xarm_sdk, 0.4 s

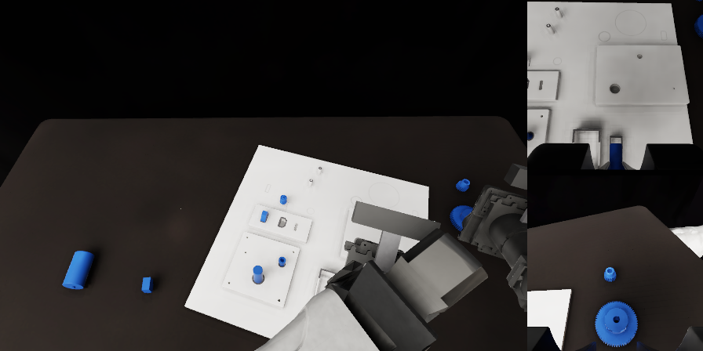R 434 -422 50, 78 -31 -54, -37 -93 0, 45. L 308 -174 71, 54 -21 -81, -33 -94 2, 11. Camera 175 -36 559, 59 0 -80, 0 -100 -1
right.set_servo_cartesian([433.7, -421.7, 50.0, 179.9, -57.5, -21.7])
right.set_gripper_position(512)
left.set_servo_cartesian([307.8, -174.2, 71.3, 178.7, -35.6, -18.3])
left.set_gripper_position(130)

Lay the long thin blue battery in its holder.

right.set_gripper_position(508)
left.set_servo_cartesian([306.4, -176.2, 47.5, 180.2, -34.7, -18.7])
left.set_gripper_position(0)
